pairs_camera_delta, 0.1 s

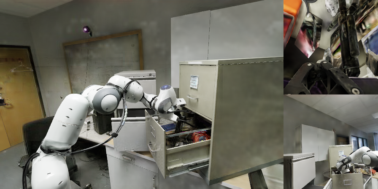R 281 216 1030, 39 76 52, -69 -13 71, 65. Camera 784, -5 -97 -23

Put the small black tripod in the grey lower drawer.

position x=-1 y=-2 z=+0 rotation rx=+0.3 ry=-0.1 rz=+0.3 grip=-1
